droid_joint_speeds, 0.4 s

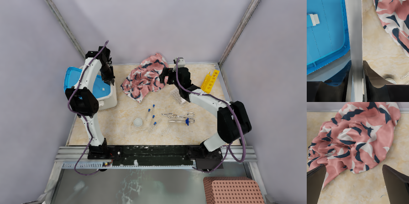R joints 27 91 60 16 4 18, 442 -89 214, 88 37 -29, 28 -91 -30, 89. L joints -4 119 119 -76 -4 -15, 423 281 171, 23 7 -97, 19 -98 -2, 15. Camera -108 -23 859, 48 3 -87, 0 -100 -3

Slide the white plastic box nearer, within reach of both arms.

[0.00, 0.00, 0.00, 0.00, 0.00, 0.00, 0.00, 0.00, 0.00, 0.00, 0.00, 0.00, -0.01, 1.00]
